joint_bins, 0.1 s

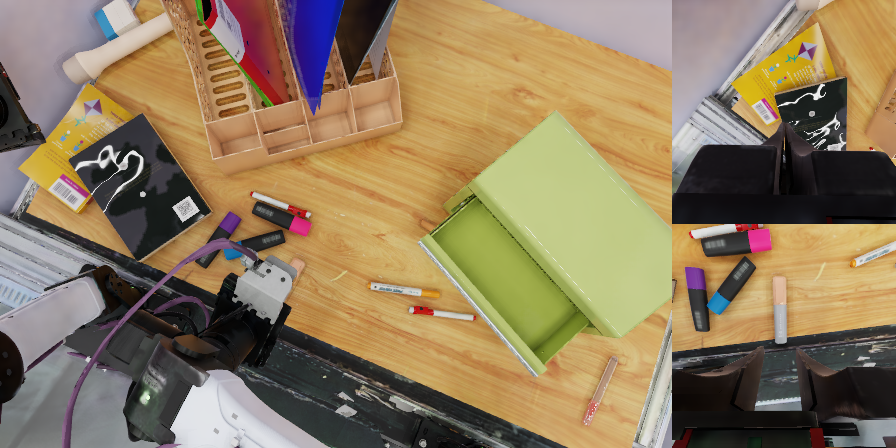R joints 88 122 104 -76 34 95, 85 90 97, 56 -8 -83, -11 -99 2, 43. L joints 45 72 60 -52 0 0, 191 492 153, 31 30 -90, 70 -71 0, 0. Camera 155 1 749, 15 6 -99, 40 -92 0

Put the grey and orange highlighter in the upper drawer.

124 128 117 143 128 122 125 128 128 128 128 128 128 0
